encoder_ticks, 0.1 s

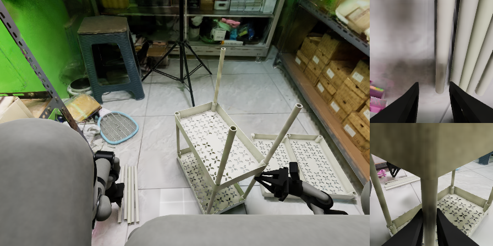R joints 25 41 4 -87 32 -35 -77, 382 -204 226, 36 93 -8, 93 -36 0, 14. L joints -9 17 3 -54 3 74 -16, 346 344 48, -24 -4 -97, 16 -99 0, 36. Torso joints 99. Base. Camera 64 62 827, 70 -1 -72, 0 -100 1
2328,2513,2091,1063,2413,1653,1167,14,1944,2240,2078,1433,2086,2892,1862,36,99,0,0,2048

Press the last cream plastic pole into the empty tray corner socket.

2327,2510,2091,1067,2411,1652,1168,0,1934,2233,2078,1460,2076,2872,1862,36,99,0,0,2048
